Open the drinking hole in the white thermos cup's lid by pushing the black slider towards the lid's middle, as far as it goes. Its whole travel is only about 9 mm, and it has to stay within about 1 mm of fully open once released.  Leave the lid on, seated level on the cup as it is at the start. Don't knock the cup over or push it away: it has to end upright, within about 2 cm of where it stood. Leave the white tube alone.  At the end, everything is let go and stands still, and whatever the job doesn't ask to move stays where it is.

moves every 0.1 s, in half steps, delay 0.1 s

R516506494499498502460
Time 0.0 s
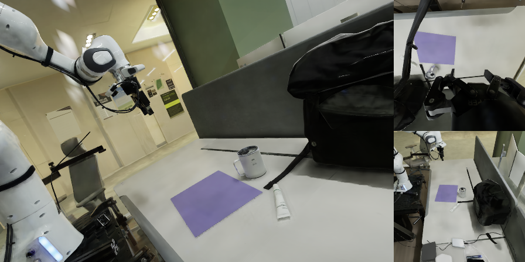C511 R441512473510599513454493588089e365405378

R532512489496496503460
R566522478496492505460
R593530472493488505460
R628544464489486508460
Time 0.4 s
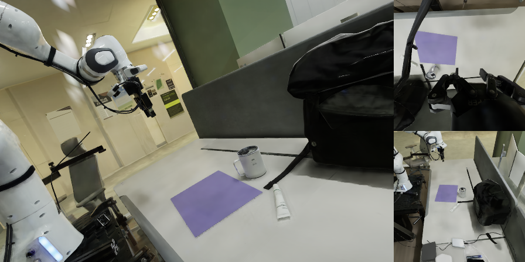C511 R445514471508599512452494588063e368405379

R650554461489482510460
R659566459486480511460
R664572459485480513460
R661578460484478515470
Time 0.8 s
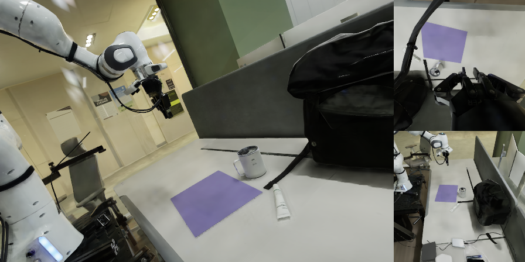C511 R464521464505600508447496584026e380407385

R660580464484478515479
R657586465484478515488
R654590465484478515500
R650598466484478515500
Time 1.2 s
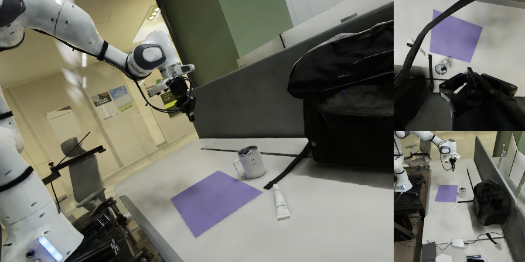C511 R486533456499600502439498579000e399414393

R647604466485478513500
R636606472485480513500
R623606475486480511500
R603596481488482512500
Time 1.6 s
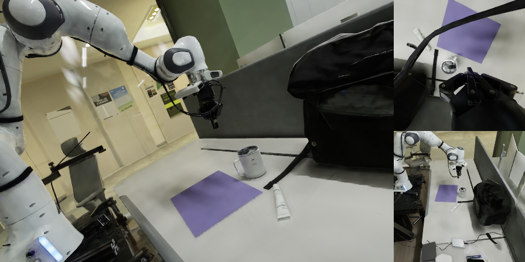C511 R502546451494600496433499574000e415425398

R587588484489484510500
R570570489490488506500
R557554492491490505500
R543536494494492504500
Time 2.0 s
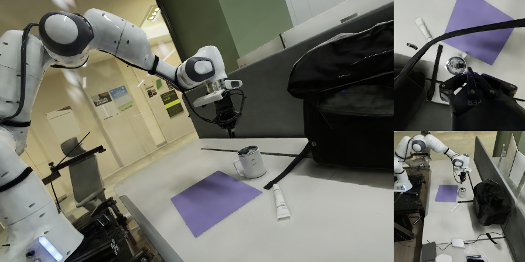C511 R515562448490599490428499569000e428441402

R531520495494492504500
R523508493496494503500
R519500493496496503500
R514496494
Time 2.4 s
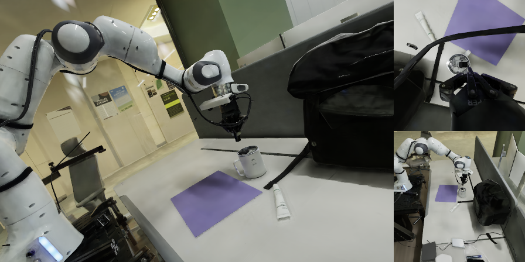C511 R518566448489599489426499568000e431447403

R511494492
R508496493
R508496493
R508498493
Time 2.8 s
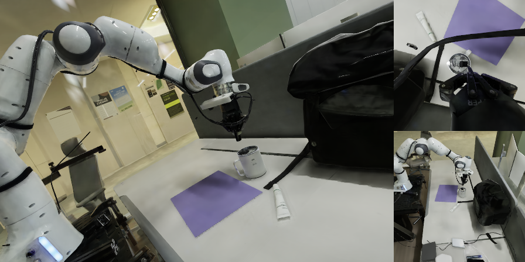C511 R519566448489599488426499567000e432447403

R507500495
R504500497
hold
hold
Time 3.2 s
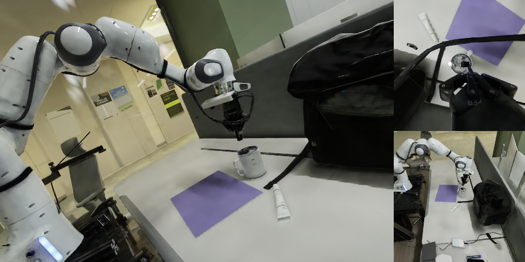C511 R520566447488598487426500567000e432448404

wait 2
R492506494
R488514488500502500500
R484528483
R482540482500506500500
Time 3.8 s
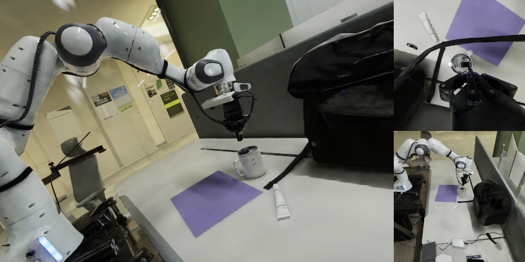C511 R519567447488598487426500567000e432449404

R485544486501506498500
R491544491502506496500
R495540497503506495500
R496536500503506495500
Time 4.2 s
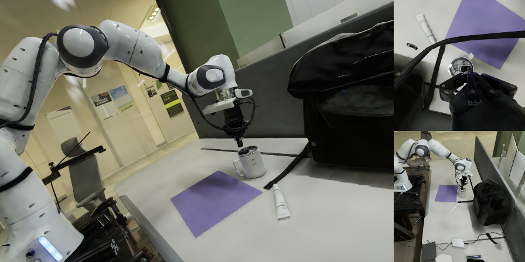C511 R518571444486598486426499567000e433450404

R497532501503506495500
R497530501503506495500
R499524502503506495500
R500520500503506495500
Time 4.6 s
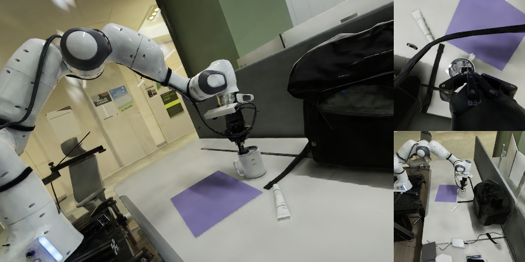C511 R517576444486598486426499567000e434452404

R500514500503506495500
R502510501503506495500
R502508501502506496500
R502506501502506496500
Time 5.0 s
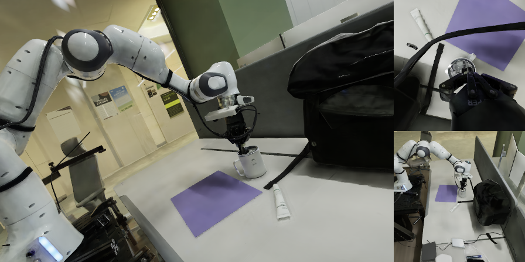C511 R517578444486598486426499567000e434453404

R502506501502506496500
R502506501502506496500
R503506499502506496500
R504508497
R503508495
R503508493
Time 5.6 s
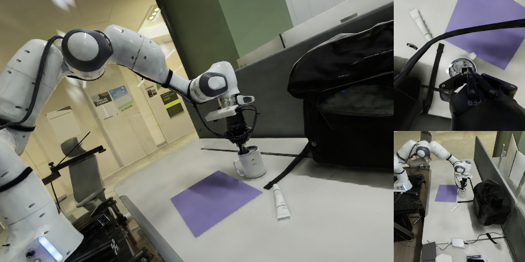C511 R518578444487598487427500569000e434453404

R504506491
R506506492
R507506490
R507504490
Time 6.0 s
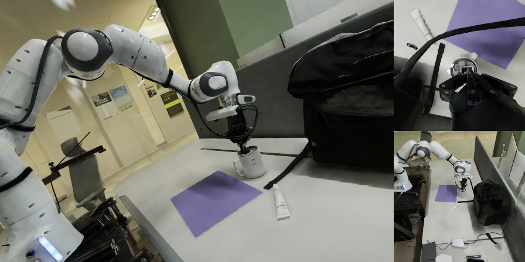C511 R519578443487598487428500569000e435453404

R504506491
R503506493
R501506494
R501506494
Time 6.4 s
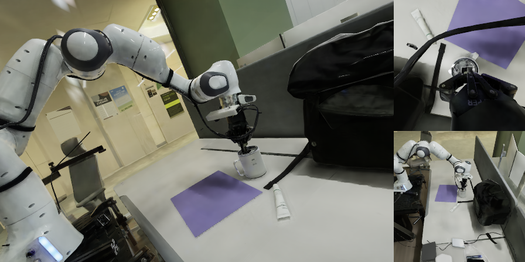C511 R519578443488598488428500570000e435453403

R501506494
R501506494
R501506494
R501506494
R500506496
R500506496
R499506497
R499506497
R499506497
R502492501
R504478502
R510442507
R514406513
R515374520500498500540
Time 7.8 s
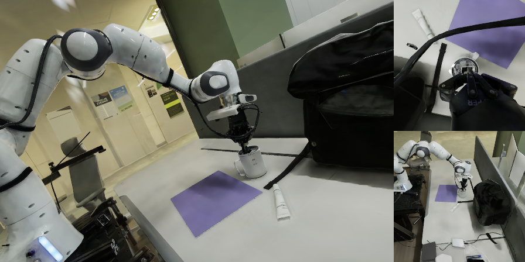C511 R521577442488599488428500570000e435452403

R509350527499498502540
R501360525498498504540
R492380525500498504540
R485418522500498504540
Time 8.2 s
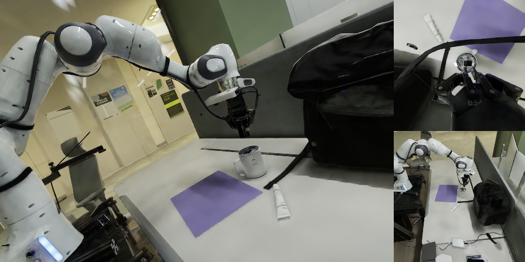C511 R525562444490599487428501570025e433449402

R482448518500498504540
R479464516499498506540
R479470516499498506540
R481470517500498504533
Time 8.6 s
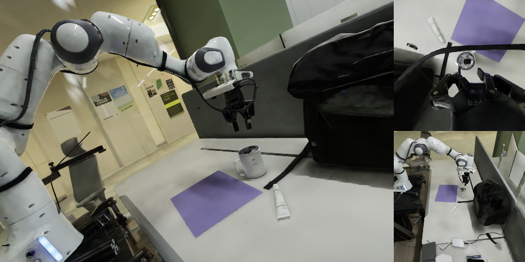C511 R525557444490599487428502570059e432447402

R482468518500498504525
R486470515500498504517
R489474510501500503508
R493484505
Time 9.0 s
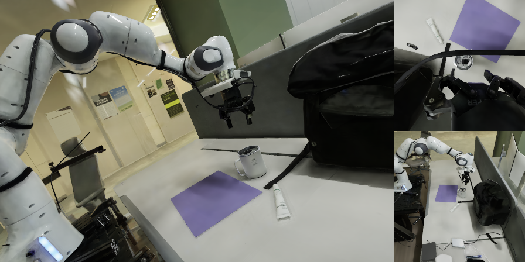C511 R524556446489598487427501569089e432446402

R496494500
R496502498
R497506496
R497506496
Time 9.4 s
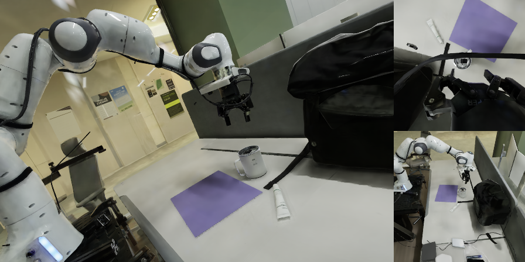C511 R523553447488598487427500569089e431445402

R499506497
R499506497
R501504498
hold
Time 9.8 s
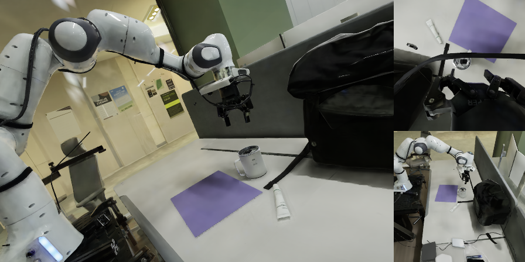C511 R523553446488598487428500569089e431445402

hold
hold
hold
hold
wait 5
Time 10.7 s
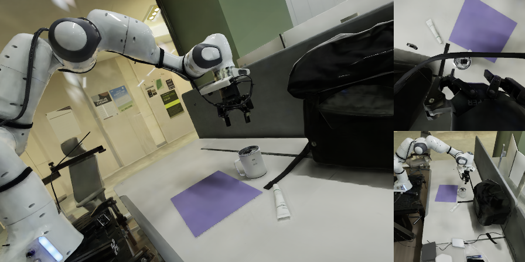C511 R523553446488598487428500569089e431445402

hold
hold
hold
hold
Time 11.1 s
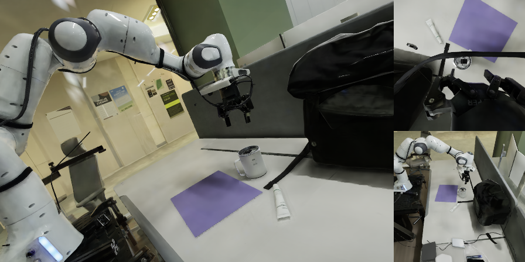C511 R523554446488598487428500569089e431445402

done
